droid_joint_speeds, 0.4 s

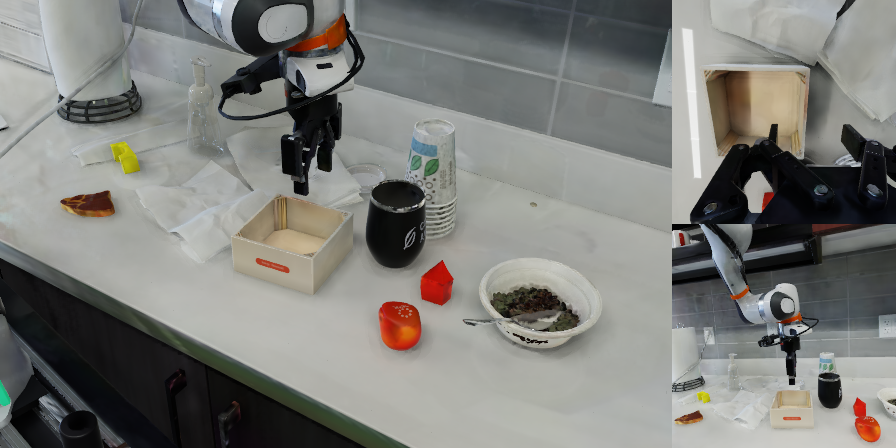R joints 6 10 -13 -134 2 143 62, 515 -61 105, 0 0 -100, 94 34 0, 69. Camera -157 -792 687, 58 59 -55, 72 -70 1

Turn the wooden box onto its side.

[-0.01, 0.18, 0.02, -0.01, 0.06, 0.18, -0.03, 0.64]
